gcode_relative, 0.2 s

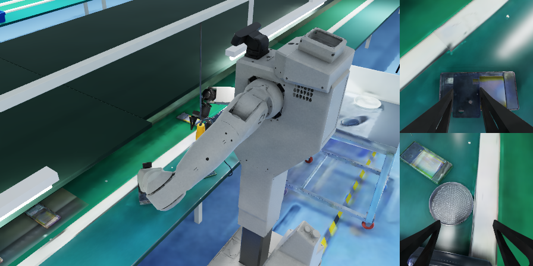R 507 -184 87, -5 57 -82, 100 8 -1, 89. L 431 323 64, 39 -41 -82, -70 -71 2, 44. Camera -552 1298 1316, 48 -67 -56, -82 -58 0

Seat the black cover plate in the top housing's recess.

T1 G91 G1 X0.0 Y0.0 Z0.0 A0.0 B0.0 C0.0 S90.0
T2 G91 G1 X-0.1 Y0.1 Z-5.3 A-0.1 B0.1 C0.0 S38.7
